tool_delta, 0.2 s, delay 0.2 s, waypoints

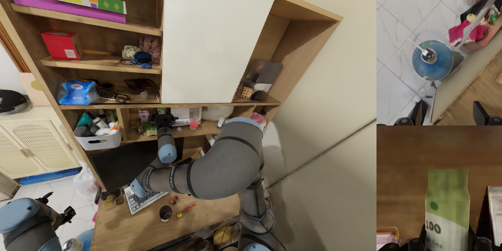R -97 411 627, -25 -7 97, 97 0 25, 47. L -439 749 134, -16 98 8, 47 0 88, 65. Camera 971, 10 61 79, 99 -15 0

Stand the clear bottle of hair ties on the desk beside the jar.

R501514472499500500460 L500500500500500500499
